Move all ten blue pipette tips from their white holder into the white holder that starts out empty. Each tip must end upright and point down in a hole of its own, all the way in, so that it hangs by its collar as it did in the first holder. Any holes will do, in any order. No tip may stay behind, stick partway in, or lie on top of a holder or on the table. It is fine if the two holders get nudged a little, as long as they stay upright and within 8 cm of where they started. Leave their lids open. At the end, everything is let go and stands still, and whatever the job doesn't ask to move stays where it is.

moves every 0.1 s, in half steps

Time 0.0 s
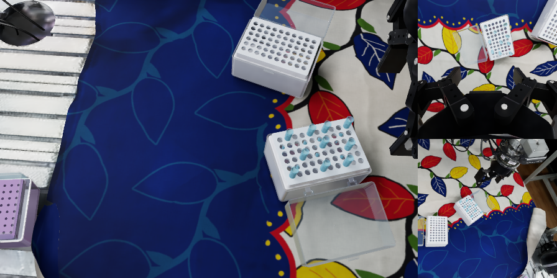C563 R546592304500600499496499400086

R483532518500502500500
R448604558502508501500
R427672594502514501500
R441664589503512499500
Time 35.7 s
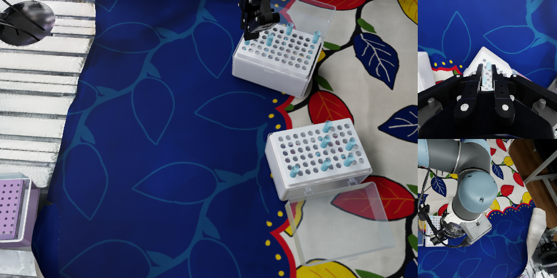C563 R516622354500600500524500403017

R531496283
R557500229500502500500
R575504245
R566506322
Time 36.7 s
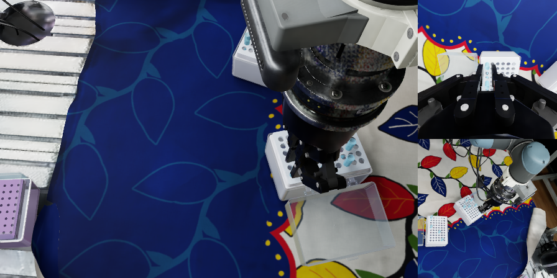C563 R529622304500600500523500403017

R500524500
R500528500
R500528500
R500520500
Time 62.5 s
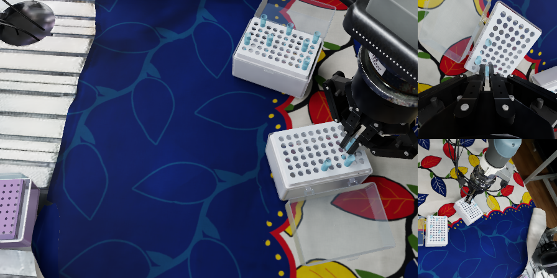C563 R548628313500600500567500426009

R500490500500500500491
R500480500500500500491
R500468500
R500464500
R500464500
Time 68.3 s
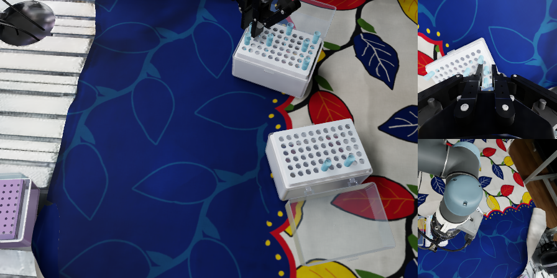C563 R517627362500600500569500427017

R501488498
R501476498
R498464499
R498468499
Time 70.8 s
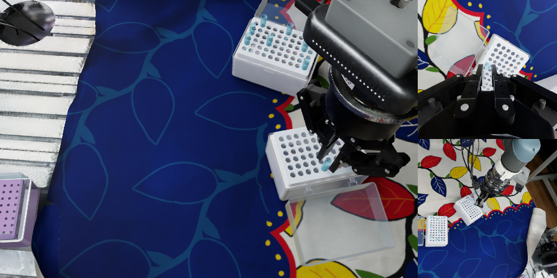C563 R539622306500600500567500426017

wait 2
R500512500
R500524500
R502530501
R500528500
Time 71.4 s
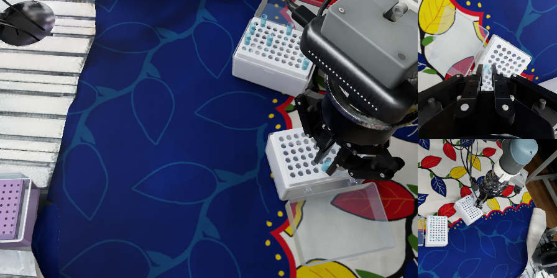C563 R539625306500600500567500426017

R502520501
R501516498
R503510499500500500483
R500506500500500500483
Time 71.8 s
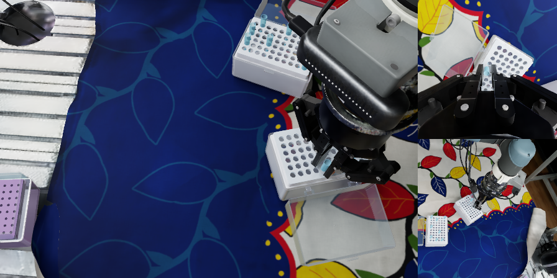C563 R539627306500600500567500426013

R503504499500500500484
R500500500500500500491
R502490501500500500491
R502478501500500500491
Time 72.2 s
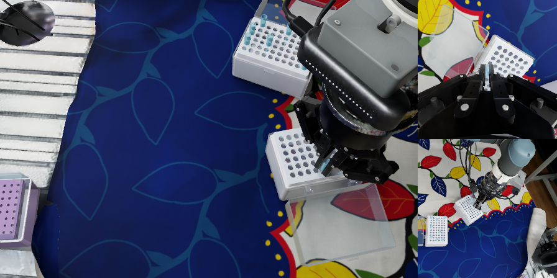C563 R539627306500600500567500426009

R500468500
R500466500
R500466500
R500466500
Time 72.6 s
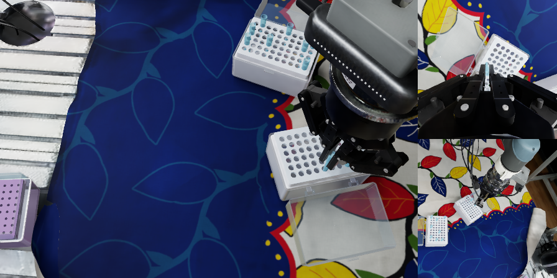C563 R539621306500600500567500426009

R500476500
R500476500
R500472500
R500464500
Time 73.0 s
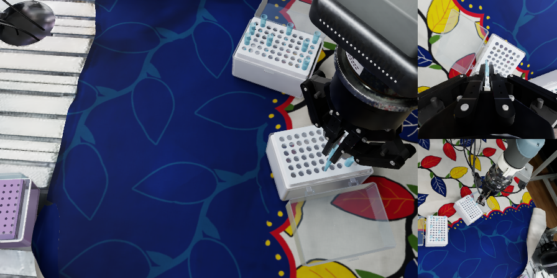C563 R539617306500600500567500426009

R500464500
R500476500
R500488500
hold
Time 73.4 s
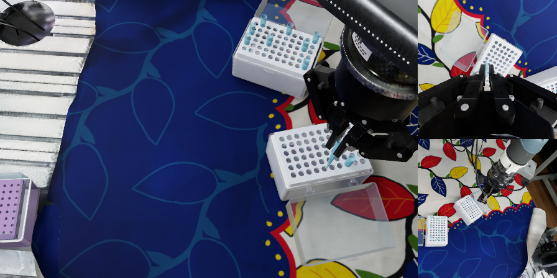C563 R539613306500600500567500426009

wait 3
R489496517
R461488568
R428480634
R413478687500498500491
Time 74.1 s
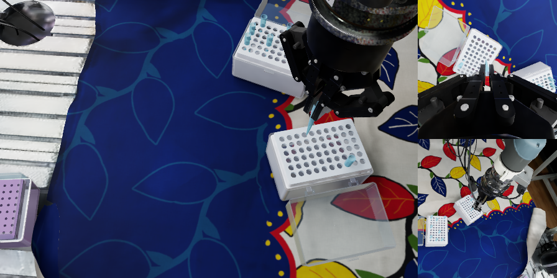C563 R531610321500600500568500426009

R422482705
R442488689
R467496634498498499491
R486502565
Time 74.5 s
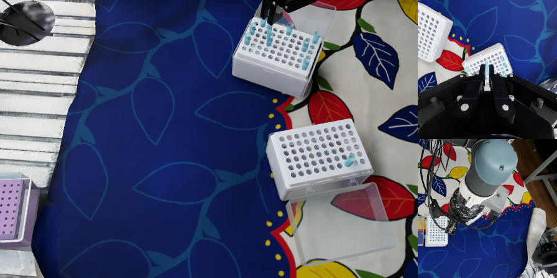C563 R521607351500600500568500427009

R498504517
hold
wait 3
R500514500
R500526500
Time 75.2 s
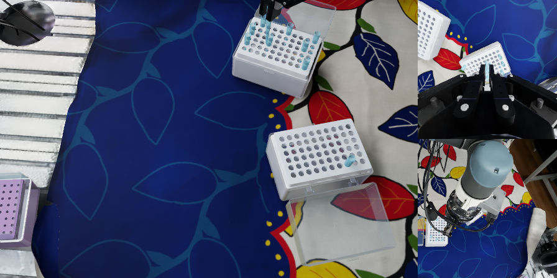C563 R521609352500600499569500427009

R499536502
R499532502
R500532500
R500532500
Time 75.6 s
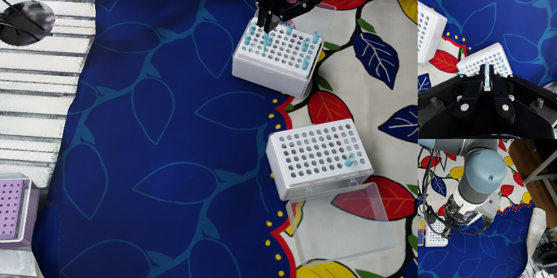C563 R521614352500600499569500427009

R502536501
R500534500
R503532499
R500530500
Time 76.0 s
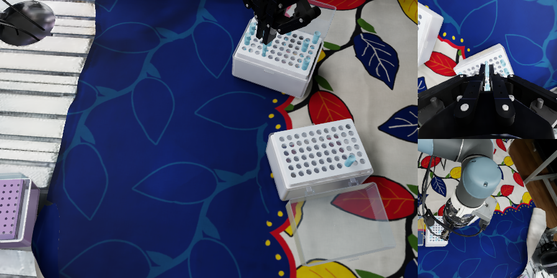C563 R521619352500600499569500427009

R502528501
R500524500
R503520499
R500518500
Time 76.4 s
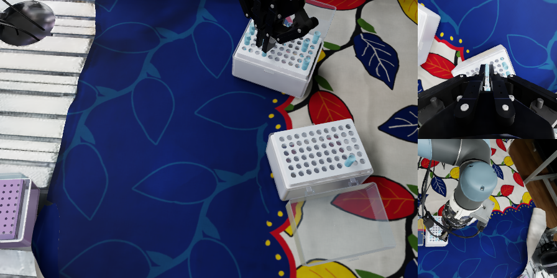C563 R522624352500600499569500427009

R500516500
R500516500
R500512500
R500510500
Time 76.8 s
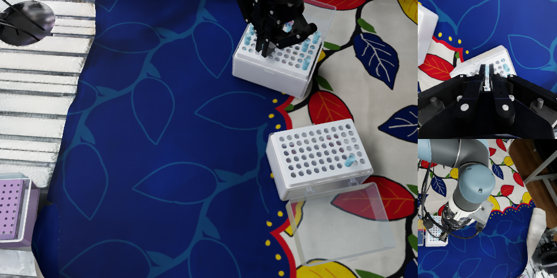C563 R522626352500600499569500427009

R500506500500500500514
R500504500500500500508
R500502500500500500508
hold
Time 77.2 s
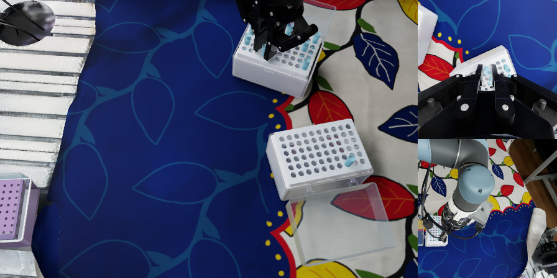C563 R522627352500600499569500427017

R499488502
R499476502
R500466500
R500472500
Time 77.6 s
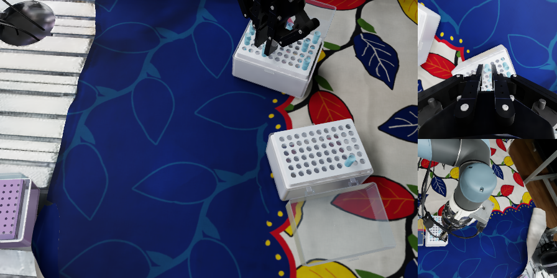C563 R522624352500600499569499427017

R499482502
R499492502
R499496502
R500496500
R500496500
R500496500
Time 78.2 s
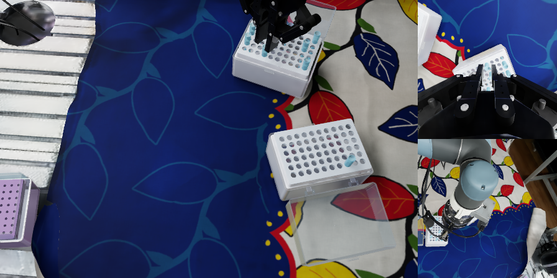C563 R522623352500600499569499427017

hold
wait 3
R507498479
R529494425
R561490356
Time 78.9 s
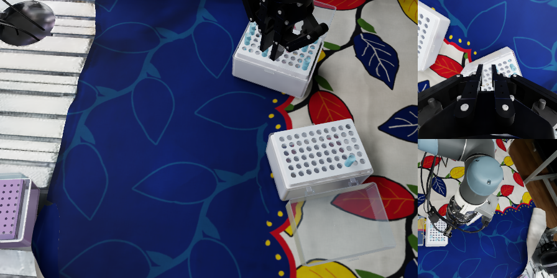C563 R525622344500600499569499427017

R594492308500502500500
R613500302
R611508331
R583510388
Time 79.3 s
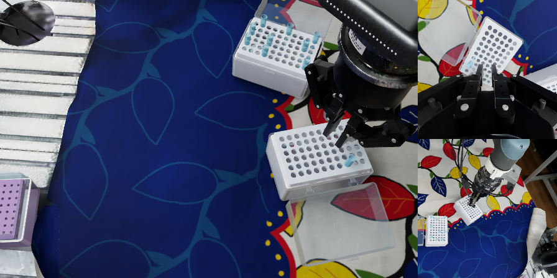C563 R544622311500600499568500427017

R539506448
R509502487
hold
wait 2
R500512500501502498500
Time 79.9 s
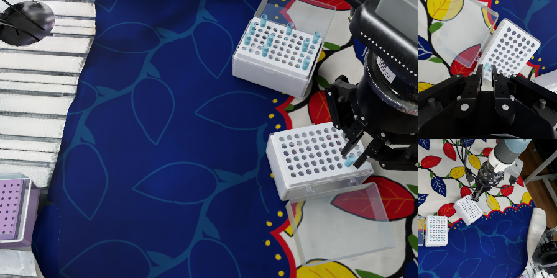C563 R547622307500600499568500427017

R500522500
R500528500
R502528501
R502520501
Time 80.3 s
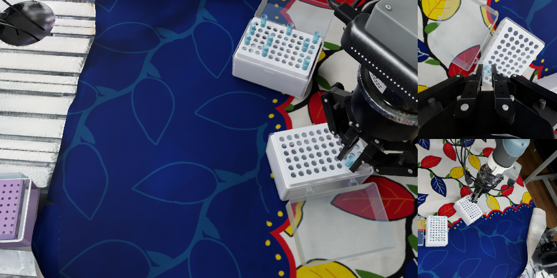C563 R547626307500600500567500426017

R502514501
R500508500500500500483
R500506500500500500483
R500504500500500500484
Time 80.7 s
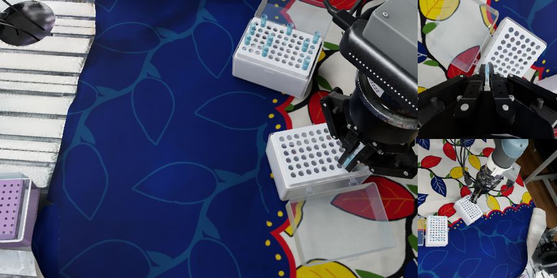C563 R547627307500600500567500426009

R502502501500500500491
R502492501500500500491
R502480501500500500491
R502470501
R499464502
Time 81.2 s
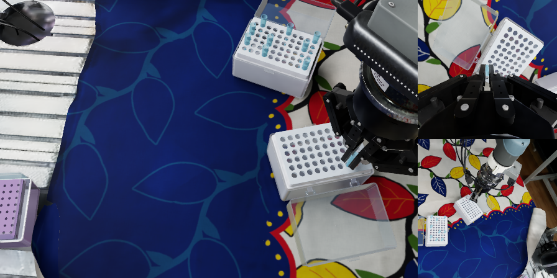C563 R547624307500600500567500426009

R499464502
R497462501
R499474502
R500474500
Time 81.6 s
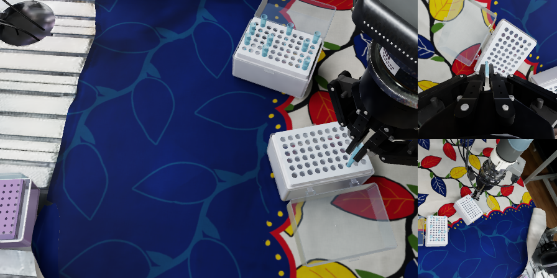C563 R547619307500600500567500426009

R500472500
R500462500
R497462501
R500474500
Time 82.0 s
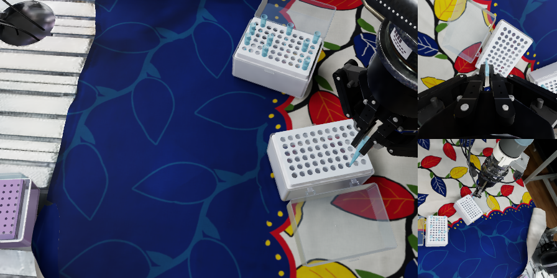C563 R547614307500600500567500426009

R500486500
R500496500
hold
hold
R485494524
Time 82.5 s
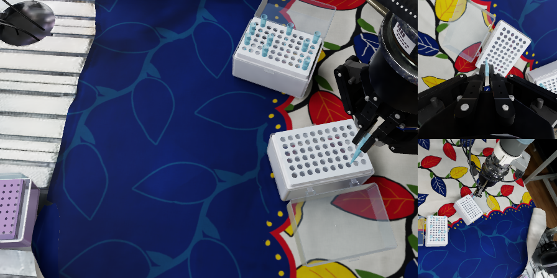C563 R547613307500600500567500426009

R452484585
R417474662500498500491
R406474717
R423482720500496500491
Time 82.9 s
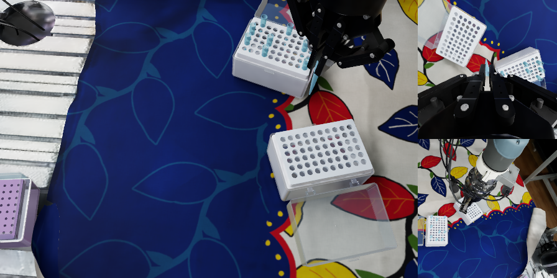C563 R534608336500600500568500427009

R453492663
R482500579
R496502520
hold
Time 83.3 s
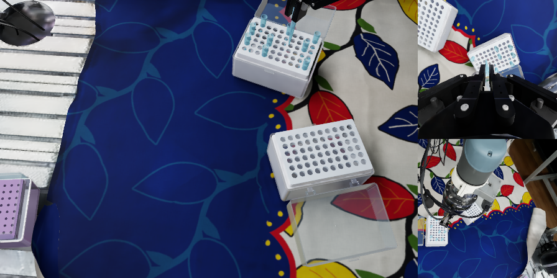C563 R530608351500600500569500428009

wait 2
R500514500
R500526500
R500536500
R500532500
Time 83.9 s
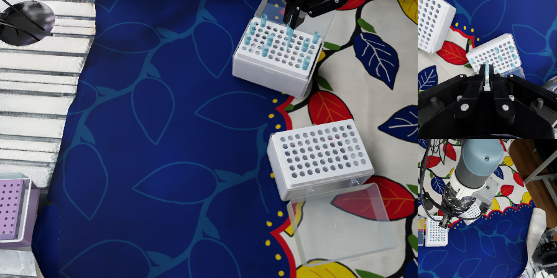C563 R529612351500600500569500428009

R502532501
R503534499
R503536499
R501534498
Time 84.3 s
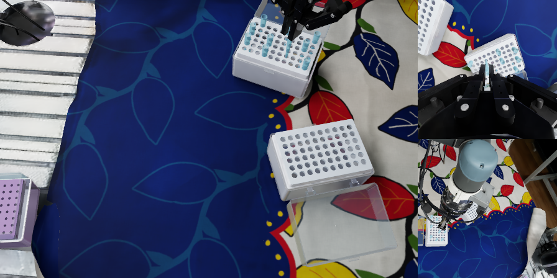C563 R530617351500600500569500428009

R501532498
R501530498
R501528498
R500526500
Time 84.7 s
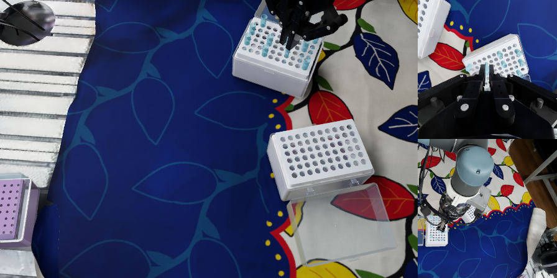C563 R530622351500600500569500428009

R500522500
R501520498
R501518498
R501518498
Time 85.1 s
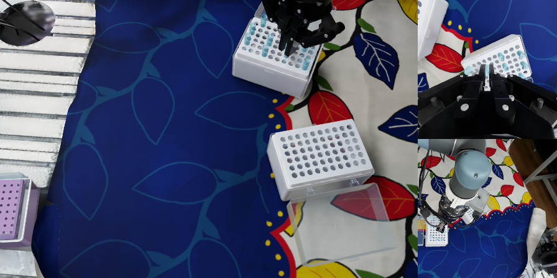C563 R530625351500600500569500428009

R501514498
R501510498
R501506498500500500514
R500504500500500500508
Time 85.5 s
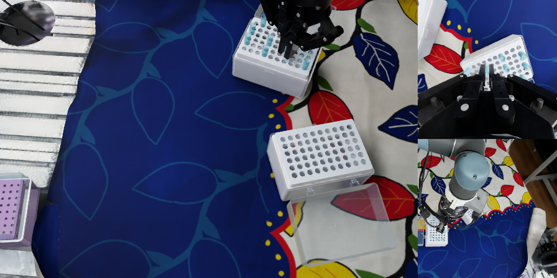C563 R530627351500600500569500428013

R500504500500500500508
hold
R500488500
R501478498
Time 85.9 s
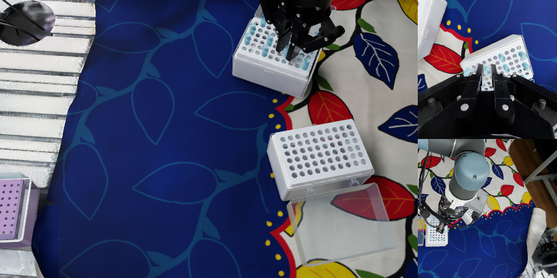C563 R530626351500600500569500428017

R500466500
R498472499
R498482499
R500492500
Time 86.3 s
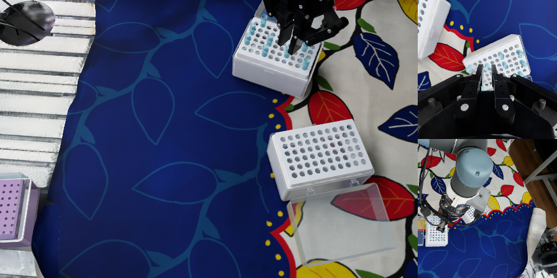C563 R530623351500600500569500428017

R499494502
R500494500
R500496500
R500496500
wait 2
